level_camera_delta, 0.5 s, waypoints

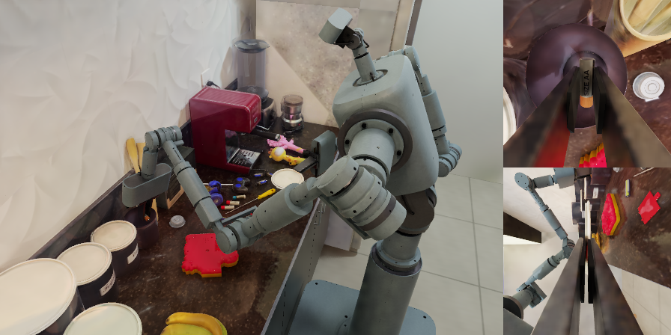R 167 788 1138, -73 8 -68, 5 100 6, 2. L -350 844 966, -24 97 10, 66 9 75, 13. Camera 948, 0 56 83, 100 0 0

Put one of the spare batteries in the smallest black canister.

R500500500500500500498 L491529501499500500487
